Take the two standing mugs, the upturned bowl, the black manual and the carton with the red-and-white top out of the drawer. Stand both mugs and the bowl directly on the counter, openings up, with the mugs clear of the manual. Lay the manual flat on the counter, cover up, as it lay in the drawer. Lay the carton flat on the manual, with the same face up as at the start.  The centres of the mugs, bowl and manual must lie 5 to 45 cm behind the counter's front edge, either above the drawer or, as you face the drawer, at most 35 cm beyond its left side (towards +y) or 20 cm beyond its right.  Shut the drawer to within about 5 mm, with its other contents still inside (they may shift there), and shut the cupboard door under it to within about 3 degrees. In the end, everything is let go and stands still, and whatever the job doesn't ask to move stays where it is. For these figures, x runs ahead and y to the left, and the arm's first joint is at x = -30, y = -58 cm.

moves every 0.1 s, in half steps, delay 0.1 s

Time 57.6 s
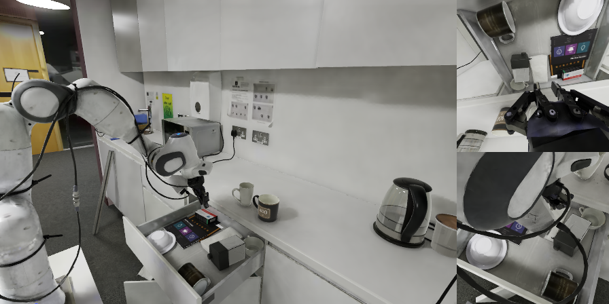C518 R475633472524596514445501584036e378514403

R439534536501494502500
R432542541499492503500
R449534534
R452544537499494503500
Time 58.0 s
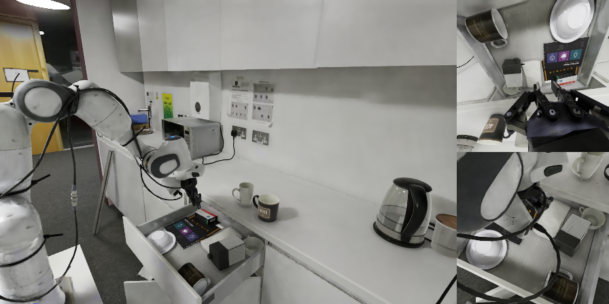C518 R466638477522597514442501581036e378514404

R455554540497490503500
R451566546495488504500
R462556540497490503500
R465560543495490504505
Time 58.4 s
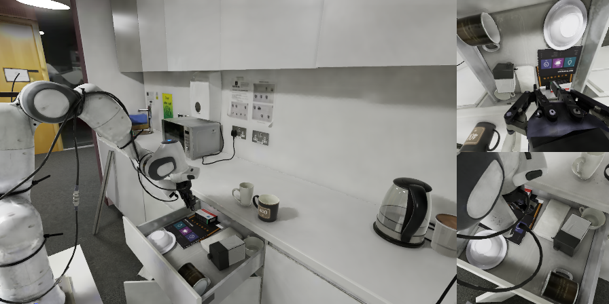C518 R458645481518598512437502578036e378516408

R466562547496488506505
R465570556494484507500
R476556550496488506500
R475562552494484507500
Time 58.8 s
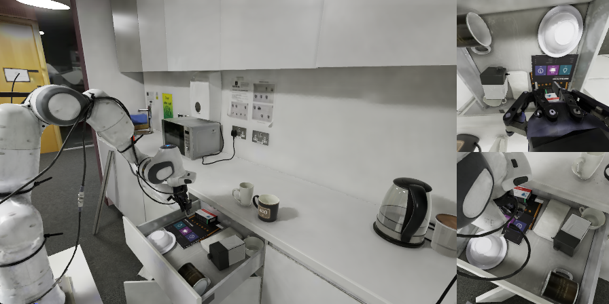C518 R451653486514599510433502574042e380518413

R473566553494482507500
R469570554493482509500
R475558546495484508500
R478554543495486508505
